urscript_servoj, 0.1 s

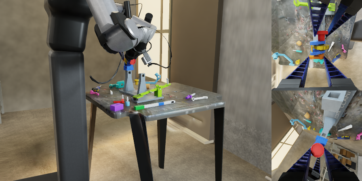R joints -25 -26 36 -110 -57 59 24, 311 92 187, 18 74 -64, -90 -15 -42, 41. L joints -58 73 -61 -122 78 67 104, 312 173 195, 5 -24 -97, -98 -20 0, 48. Camera -218 -1180 325, 39 90 -22, 92 -40 0
servoj([-0.4407, -0.4517, 0.6261, -1.9283, -1.0006, 1.0212, 0.4249]) # right
rq_move(155) # right
servoj([-1.0209, 1.2823, -1.0674, -2.1279, 1.3635, 1.1746, 1.8227]) # left
rq_move(136) # left

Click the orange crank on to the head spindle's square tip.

rq_move(255) # right
servoj([-1.0253, 1.2727, -1.0680, -2.1247, 1.3610, 1.1788, 1.8174]) # left
rq_move(245) # left
